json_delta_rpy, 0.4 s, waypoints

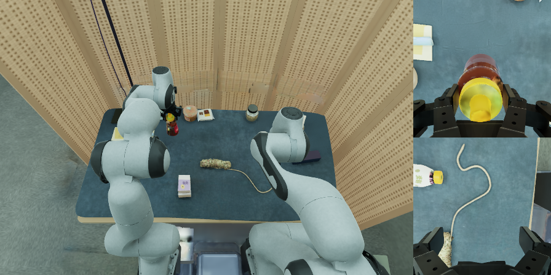R 328 -248 313, -1 0 -100, -100 -1 1, 85. L 622 221 236, 0 0 -100, 2 -100 0, 47. Camera -150 32 1229, 55 0 -84, 0 -100 0

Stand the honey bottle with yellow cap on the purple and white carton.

{"left": {"position": {"x": -164.8, "y": -41.8, "z": 6.9}, "rotation": {"roll": 0.1, "pitch": -0.3, "yaw": 0.2}, "grip": 0.08}}
